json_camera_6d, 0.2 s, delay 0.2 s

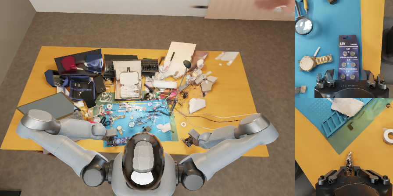R 282 330 1300, -25 26 93, 64 -68 36, 15. L -227 323 1290, 24 41 88, 10 89 -44, 65. Camera 1313, 1 -45 -89
{"right": {"position": [0.282, 0.330, 1.300], "rotation": [-0.722, -0.691, -0.007, 0.643, -0.676, 0.361], "gripper": 0.015}, "left": {"position": [-0.227, 0.323, 1.290], "rotation": [0.965, -0.193, -0.179, 0.097, 0.893, -0.440], "gripper": 0.065}}

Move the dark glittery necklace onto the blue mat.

{"right": {"position": [0.280, 0.325, 1.292], "rotation": [-0.722, -0.692, -0.007, 0.644, -0.675, 0.360], "gripper": 0.000}, "left": {"position": [-0.227, 0.318, 1.282], "rotation": [0.965, -0.191, -0.180, 0.095, 0.894, -0.438], "gripper": 0.066}}
